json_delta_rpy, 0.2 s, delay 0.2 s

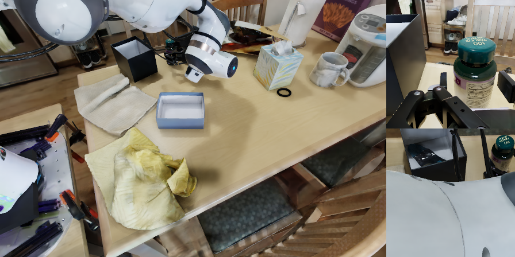R 641 306 61, -24 94 -23, 97 24 -1, 67. Camera 344 -431 506, 29 54 -79, 87 -49 -1

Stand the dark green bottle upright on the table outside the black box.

{"arm": {"position": {"x": 3.9, "y": -15.2, "z": 11.2}, "grip": 1.00}}
